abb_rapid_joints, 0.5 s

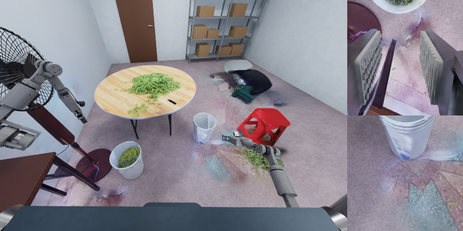R joints -98 96 111 -98 26 45 -13, 597 -425 765, 72 2 -69, 1 -100 -2, 81. L joints 37 60 -76 -71 -53 113 24, 559 551 983, 0 1 -100, -74 -67 -1, 28. Torso joints 154. Base. Camera 60 1 1510, 72 0 -70, 0 -100 1
T_ROB_R: MoveAbsJ [-98.1,96.5,111.3,-97.7,26.2,45.2,-13.1], vmax, fine, tool0;
T_ROB_R: g_MoveTo 80.6;
T_ROB_L: MoveAbsJ [37.3,59.7,-76.5,-70.7,-53.1,112.9,24.2], vmax, fine, tool0;
T_ROB_L: g_MoveTo 28.4;
Set_torso [154.0];
Set_base [0.0,0.0,0.0];

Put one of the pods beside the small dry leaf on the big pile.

T_ROB_L: g_MoveTo 31.0;
Set_base [24.2,-8.5,-2.0];
